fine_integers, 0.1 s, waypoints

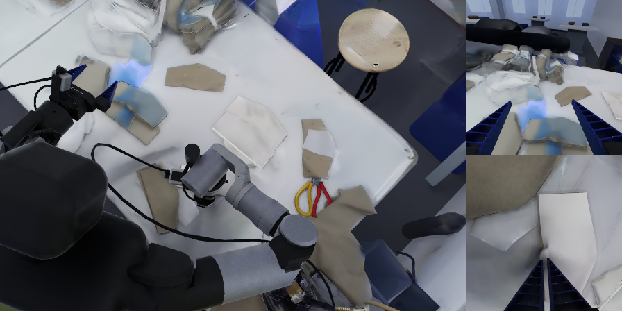R 274 -164 24, -2 14 -99, 99 15 0, 8. L 441 203 207, 95 -17 -25, -17 -98 5, 103. Camera 60 -322 1274, 26 9 -96, 34 -94 0
27372,-16446,2380,-19807,-22928,-1418,830,44077,20323,20740,23750,-1547,18292,10340

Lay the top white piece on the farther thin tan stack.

27451,-16374,2356,-19806,-22939,-1472,0,44077,20323,20740,23750,-1547,18292,10340
